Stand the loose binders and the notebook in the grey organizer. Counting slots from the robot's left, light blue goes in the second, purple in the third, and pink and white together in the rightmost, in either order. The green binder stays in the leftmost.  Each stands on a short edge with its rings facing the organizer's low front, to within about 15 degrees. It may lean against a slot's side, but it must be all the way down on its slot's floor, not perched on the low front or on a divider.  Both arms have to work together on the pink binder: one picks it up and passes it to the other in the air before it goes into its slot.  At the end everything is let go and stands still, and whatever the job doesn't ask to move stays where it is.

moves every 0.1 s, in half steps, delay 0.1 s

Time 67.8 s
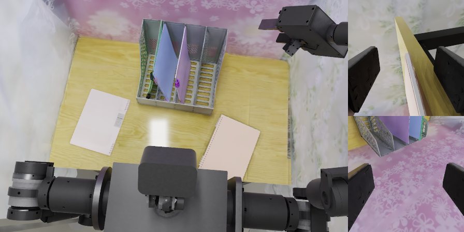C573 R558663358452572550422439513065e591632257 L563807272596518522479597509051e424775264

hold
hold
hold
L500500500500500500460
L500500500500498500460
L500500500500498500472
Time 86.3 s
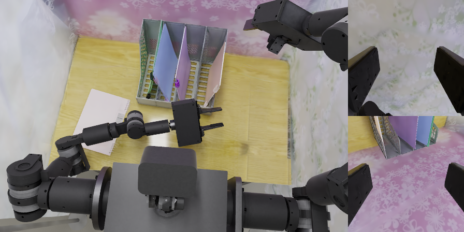C573 R549659355467583546412456516069e592634268 L540750326599500512490441580051e398764308

L502520455484532540500e510402587
L486526464486526544500e510392577
L469530474487520550500e509384567
L453530484488514552500e507378556
L439524494491510552500e506376543
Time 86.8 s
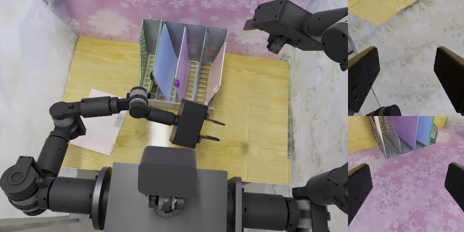C573 R549659355467583546412456516069e592634268 L538758315590541484533460585051e401736329

L427518503492502553500e506376531
L420510510492496553500e505378518
L416498515495492550500e505380506
L417490518495488545500e502390497
L420482517498486542500e502400490
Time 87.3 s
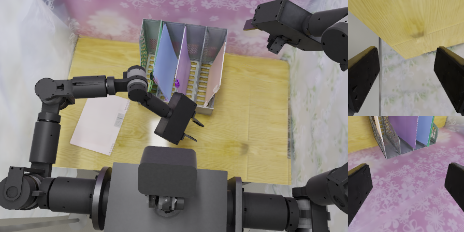C573 R549659355467583546412456516069e592634268 L514762317557580480544491589051e403702334

L425478516498484538500e501410484
L432474514500484532500e501422481
L442474511499484526500e499434480
L454478507501488520500e500448483
L468482504500492514500e500464486
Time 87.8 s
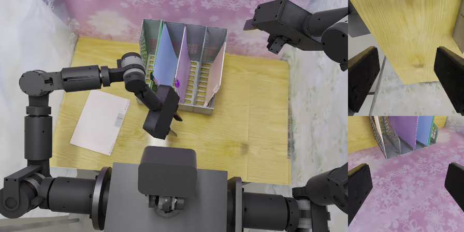C573 R549659355467583546412456516069e592634268 L497756320535593486531503595051e403682331

L483488503500494507500e501480491
L494496501e499494497
hold
hold
hold
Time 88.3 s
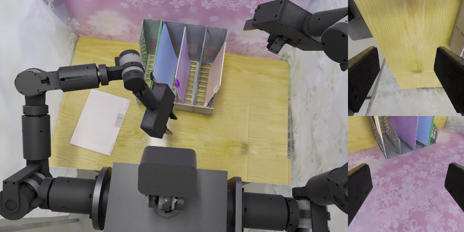C573 R549659355467583546412456516069e592634268 L495754320532594486529504596051e403678329

hold
L498506496499500502500e503500499
L488522489495496507500e507496497
L478540480490488515500e513490495
L465558473486482520500e517486493
L451572469485476526500e520486492
L438578467481468531500e524484490
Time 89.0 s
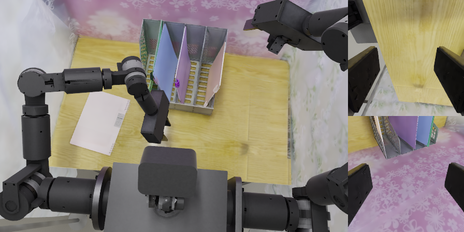C573 R549659355467583546412456516069e592634268 L488765316522596481517515597051e406676328

L425582468482460533500e525482488
L416580473482452536500e526482487
L409576481484444537500e526482487
L404568487488438538500e526482487
L402560493493436539500e525486488
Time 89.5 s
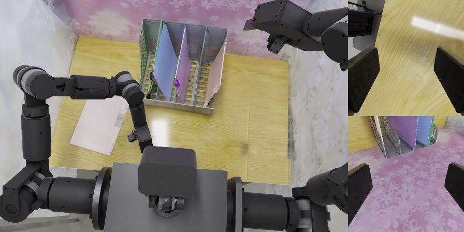C573 R549659355467583546412456516069e592634268 L466787308500595469465529589051e413672325

L407550501497434537500e522488489
L412540507499434533500e520488489
L419532512501438530500e518490491
L428524513503444527500e516492491
L441516515505454521500e512492494
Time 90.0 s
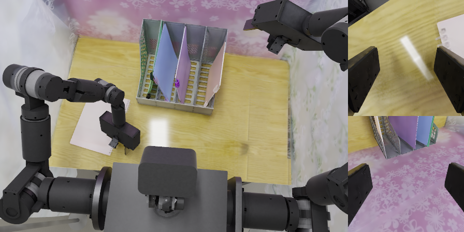C573 R549659355467583546412456516069e592634268 L439799309490593464411508545051e418668322

L456510511504466515500e508494496
L475506507503480509500e504498498
L493502503502494504500e501500498
hold
hold
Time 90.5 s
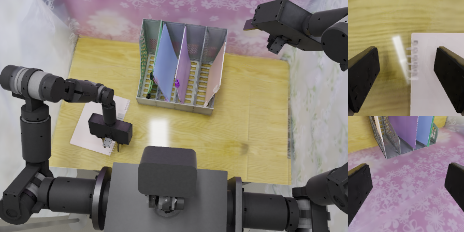C573 R549659355467583546412456516069e592634268 L433801311489593464404500529051e420667321

hold
hold
L498502499500500500477
L497504501500500500477
L497504501500502500492
L497504501
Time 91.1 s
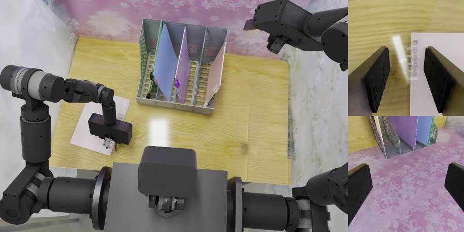C573 R549659355467583546412456516069e592634268 L433801311489593464404500529030e419668322

L497504501e480508511
L497504501e478508514
L500504500
L498506499
L497506501
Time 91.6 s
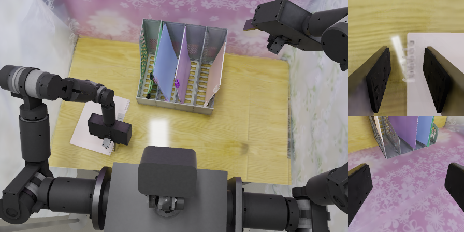C573 R549659355467583546412456516069e592634268 L432802311488593464405499530029e417669323

L497504501
hold
L500504500e487506508
L500506500e486508510
L498504499
